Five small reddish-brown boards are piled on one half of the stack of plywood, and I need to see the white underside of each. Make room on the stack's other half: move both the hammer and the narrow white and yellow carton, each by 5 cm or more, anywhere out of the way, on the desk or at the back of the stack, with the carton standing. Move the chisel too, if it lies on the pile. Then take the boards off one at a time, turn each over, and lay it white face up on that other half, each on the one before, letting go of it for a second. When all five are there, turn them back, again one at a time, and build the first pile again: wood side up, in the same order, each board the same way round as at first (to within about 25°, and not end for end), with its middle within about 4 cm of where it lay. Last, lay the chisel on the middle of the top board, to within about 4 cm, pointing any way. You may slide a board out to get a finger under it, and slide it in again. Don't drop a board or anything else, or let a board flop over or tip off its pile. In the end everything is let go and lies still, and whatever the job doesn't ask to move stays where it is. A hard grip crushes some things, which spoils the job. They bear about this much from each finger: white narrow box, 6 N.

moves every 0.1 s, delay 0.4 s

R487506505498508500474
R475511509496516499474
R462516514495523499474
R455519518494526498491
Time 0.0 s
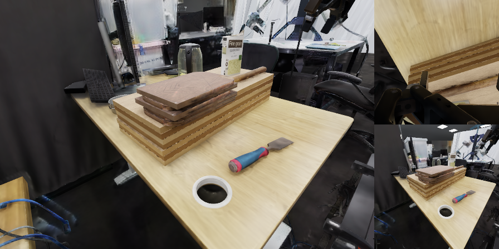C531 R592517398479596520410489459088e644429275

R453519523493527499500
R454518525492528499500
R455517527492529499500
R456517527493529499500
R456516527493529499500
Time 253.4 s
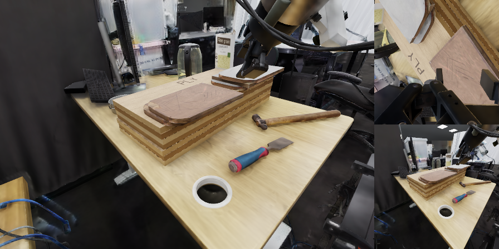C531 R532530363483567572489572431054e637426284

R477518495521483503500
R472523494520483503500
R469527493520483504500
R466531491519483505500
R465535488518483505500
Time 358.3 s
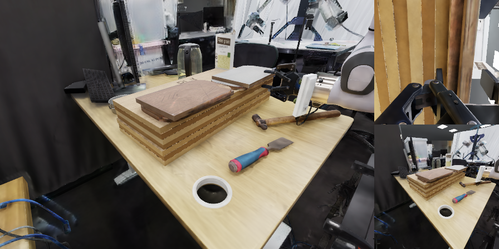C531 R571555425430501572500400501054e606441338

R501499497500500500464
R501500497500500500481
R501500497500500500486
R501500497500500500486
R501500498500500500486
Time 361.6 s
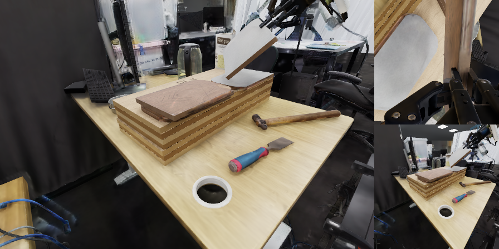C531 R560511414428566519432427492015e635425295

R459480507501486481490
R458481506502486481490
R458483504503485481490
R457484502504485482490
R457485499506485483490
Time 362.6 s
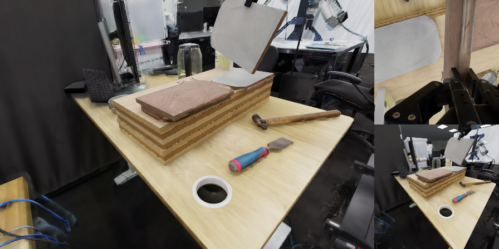C531 R546496409467594506419475447015e626425301

R459496489512485486490
R460497488512484487490
R461499486513484489490
R462501485514483490490
R464504483516483491490
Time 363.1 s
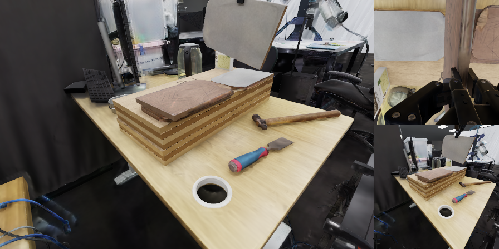C531 R539493406487598517430503429015e623425300

R466507479517482492490
R470508475517482493490
R473508472518482494490
R476509470518482496490
R478510469519483497490
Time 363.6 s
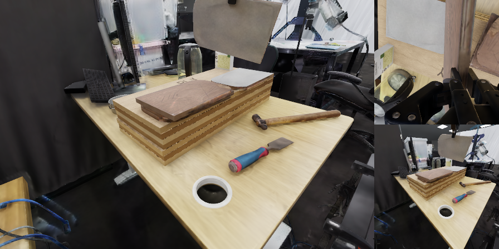C531 R532493402499594535450529419015e622425298

R480512467519483499490
R481514466519484499490
R483515464519483501490
R484515464519483502490
R486515465519483503490
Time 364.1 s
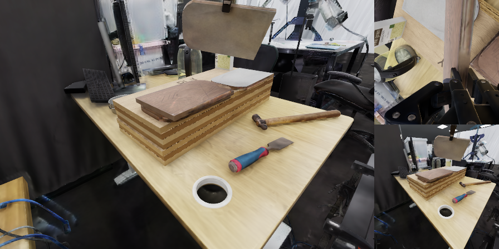C531 R527498396498583556476554420015e625425292

R489515466519484504490
R490516466520484505490
R490516466520484506490
R490517466519484508490
R489517467518484509490
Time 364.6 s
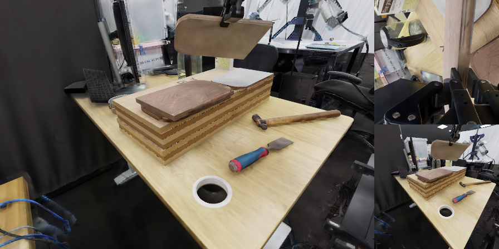C531 R524506385486565574498575434015e630426284

R487517468518484510490
R485517468518484511490
R482516470519484512490
R477518469519483513490
R471523468518482514490
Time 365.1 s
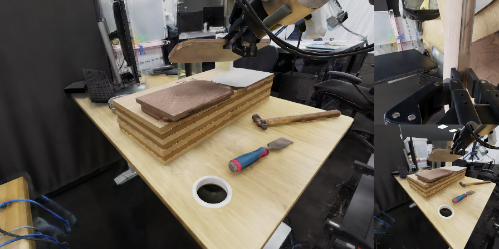C531 R524516375468545583509589455015e631427278

R468529469516482514490
R466533473512484513490
R467537477508486511490
R470528484503491509490
R473527490499495508490
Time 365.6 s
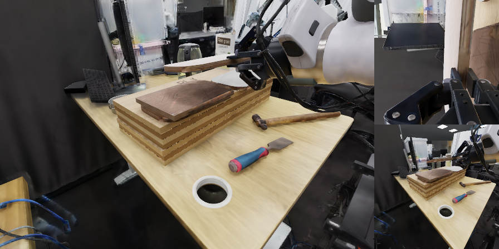C531 R525526366446516582510599488015e626427279

R475522494497497508490
R476514496497498508490
R476512499496499507490
R478511502496500507490
R479510504496501507490
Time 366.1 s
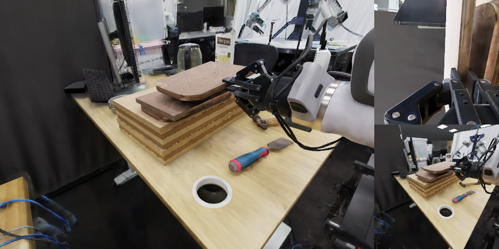C531 R521538360434502575507600503015e610427295

R481509505496501507490
R482507504496501507490
R481507504496501506490
R481507505497501506490
R481508505497500506490
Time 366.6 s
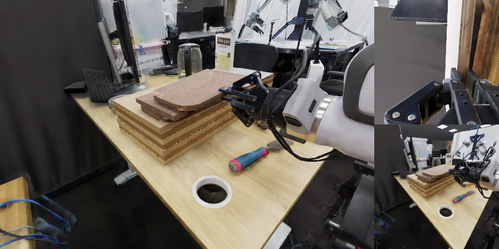C531 R520543359433502574506600503015e603429303

R482508505497500506490
R483508504496501505490
R483507503496501505490
R484506502496501505490
R484506502496501505490
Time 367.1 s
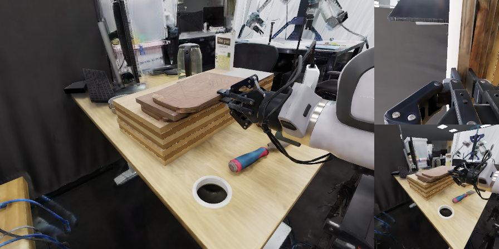C531 R519545360433501574504600503015e600430307

R485506502496501504490
R486505501496501504490
R491504501497501503490
R496503500
R500502499
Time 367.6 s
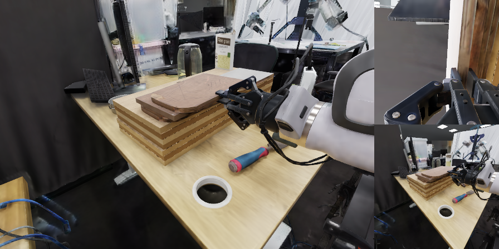C531 R517546361433500574503600503015e599431309

R502501498
R503500498
R503500498
R503500498
R503500498
